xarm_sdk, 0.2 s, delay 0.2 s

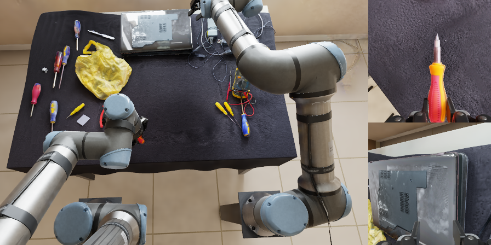R 850 -91 115, 5 65 -76, 5 -76 -64, 45. L 291 152 68, 0 0 -100, 83 -55 0, 24. Camera 23 -15 953, 35 -1 -94, -4 -100 0
right.set_servo_cartesian([849.7, -90.9, 114.6, -139.8, -4.1, 0.5])
right.set_gripper_position(438)
left.set_servo_cartesian([290.7, 152.5, 67.5, 179.9, -0.2, 56.4])
left.set_gripper_position(235)

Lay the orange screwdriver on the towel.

right.set_servo_cartesian([849.8, -90.9, 114.5, -139.9, -4.1, 0.6])
right.set_gripper_position(439)
left.set_servo_cartesian([317.3, 149.7, 73.7, 179.9, -0.2, 45.4])
left.set_gripper_position(0)
